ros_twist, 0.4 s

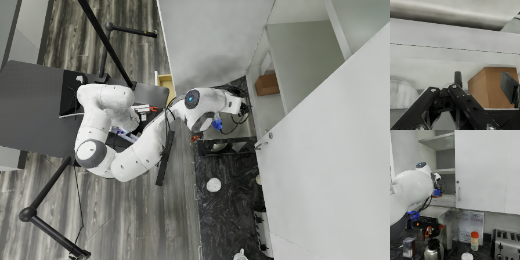R 644 98 573, 66 42 -63, -50 86 4, 53. Camera 491 -353 1421, -6 30 -95, 98 19 0

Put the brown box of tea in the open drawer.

twist: {linear: {x: -0.002, y: 0.065, z: 0.030}, angular: {x: -0.04, y: -0.02, z: -0.10}}
gripper: {position: 0.088}
